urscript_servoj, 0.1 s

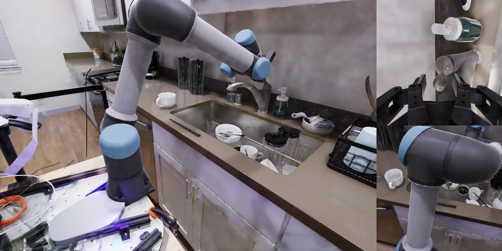R joints -194 -67 93 -164 -79 80, 787 -3 224, 76 2 -65, -65 -1 -76, 43. Camera -141 -517 426, 56 70 -45, 78 -63 0
servoj([-3.3788, -1.1775, 1.6192, -2.8608, -1.3749, 1.4015])
rq_move(127)

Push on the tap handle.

servoj([-3.3767, -1.1722, 1.6009, -2.8507, -1.3762, 1.4036])
